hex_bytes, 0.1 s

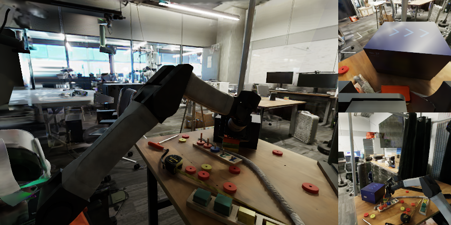R 263 258 658, 22 46 86, 96 7 -28, 60. Camera 316, 0 22 98, 100 -1 0

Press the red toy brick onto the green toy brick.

7FB7FC80C7EC7E27E2BAB
